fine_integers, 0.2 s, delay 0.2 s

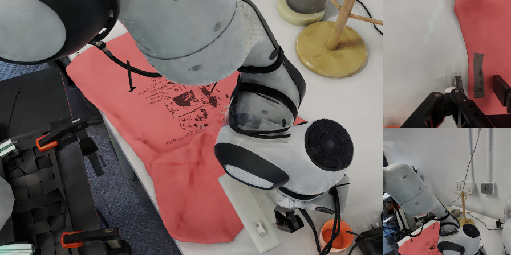R 507 -148 18, -4 15 -99, -15 98 16, 43. Camera 267 -405 889, 16 47 -87, 94 -33 0
50744,-14831,1830,2437,-30955,-2451,4280

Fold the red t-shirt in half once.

51082,-15165,1385,2459,-31088,-2257,29
